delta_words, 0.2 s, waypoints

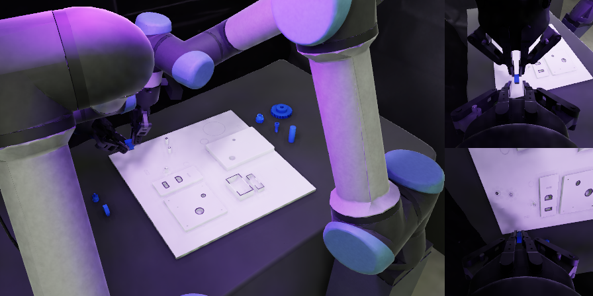R -211 728 894, -23 97 -9, 36 0 -93, 11. L -249 740 879, 58 79 21, 34 0 -94, 26. Camera 835, 0 65 76, 100 0 0

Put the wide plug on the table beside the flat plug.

R right 0 close 11 L close 26
